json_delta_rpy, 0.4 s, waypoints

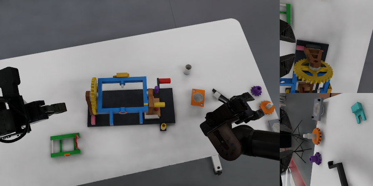R 409 -507 120, 22 -76 -61, 96 28 -1, 38. L 477 175 224, 31 -36 -88, 0 -93 38, 25. Camera 149 -28 1099, 36 -7 -93, -18 -98 0

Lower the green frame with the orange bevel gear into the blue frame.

{"right": {"position": {"x": -5.9, "y": -32.2, "z": -43.4}, "rotation": {"roll": -1.4, "pitch": -1.4, "yaw": -2.3}, "grip": 0.39}, "left": {"position": {"x": -0.1, "y": 0.0, "z": 0.0}, "rotation": {"roll": 0.0, "pitch": 0.1, "yaw": -0.1}, "grip": 0.27}}
